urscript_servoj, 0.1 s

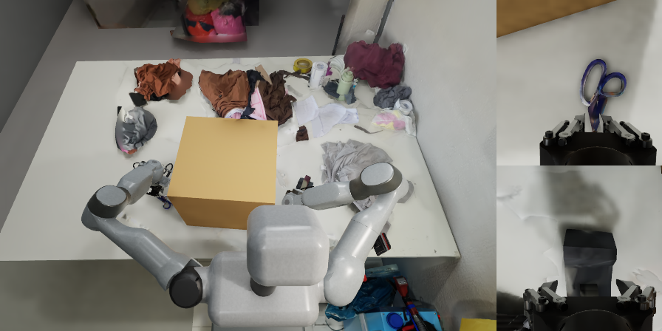R joints 51 56 -115 122 -17 -36 -58, 446 -219 73, 45 -27 -85, 48 88 -2, 89. L joints 124 39 -50 -80 -14 -4 45, 484 499 45, 7 13 -99, -94 34 -2, 24. Camera -101 27 1352, 50 1 -87, -1 -100 -2
servoj([0.8881, 0.9775, -1.9986, 2.1280, -0.2935, -0.6244, -1.0169]) # right
rq_move(1) # right
servoj([2.1579, 0.6814, -0.8732, -1.3905, -0.2491, -0.0654, 0.7864]) # left
rq_move(187) # left

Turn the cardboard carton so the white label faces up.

servoj([1.0755, 0.8451, -2.0318, 2.2277, -0.3859, -0.3881, -0.9953]) # right
rq_move(118) # right
servoj([2.1385, 0.6518, -0.9196, -1.3424, -0.3190, -0.1394, 0.7803]) # left
rq_move(255) # left
